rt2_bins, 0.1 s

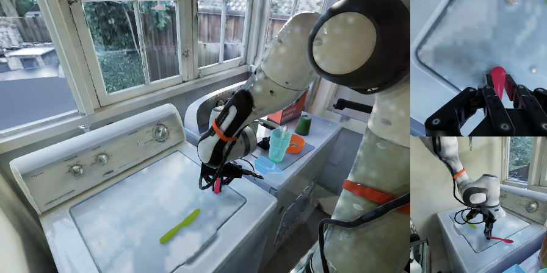R 433 4 18, -2 5 -100, 69 73 2, 24. Camera 1 393 652, 66 -50 -56, -61 -80 0

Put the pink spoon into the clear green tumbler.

0 128 128 134 128 128 128 254
